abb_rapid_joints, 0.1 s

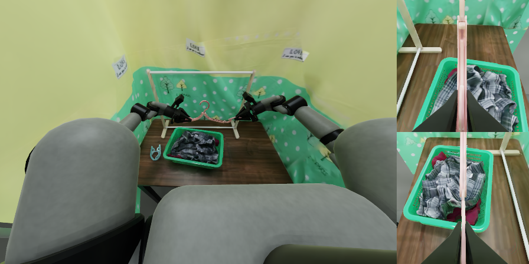R joints -18 53 -10 -108 21 16 -79, 525 -151 299, 1 82 -57, 100 -2 -1, 4. L joints -21 46 -17 -102 23 10 -78, 531 100 289, -3 -89 -45, -100 3 1, 10. Torso joints 697. Base. Camera 63 58 677, 69 -1 -72, -1 -100 0
T_ROB_R: MoveAbsJ [-18.3,53.1,-9.9,-108.5,21.4,15.8,-79.3], vmax, fine, tool0;
T_ROB_R: g_MoveTo 4.0;
T_ROB_L: MoveAbsJ [-20.9,45.6,-16.5,-101.7,23.4,10.5,-77.6], vmax, fine, tool0;
T_ROB_L: g_MoveTo 9.6;
Set_torso [697.3];
Set_base [0.0,0.0,0.0];

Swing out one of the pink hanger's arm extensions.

T_ROB_R: MoveAbsJ [-14.2,50.5,-7.3,-104.2,25.0,9.4,-80.5], vmax, fine, tool0;
T_ROB_R: g_MoveTo 1.4;
T_ROB_L: g_MoveTo 0.0;
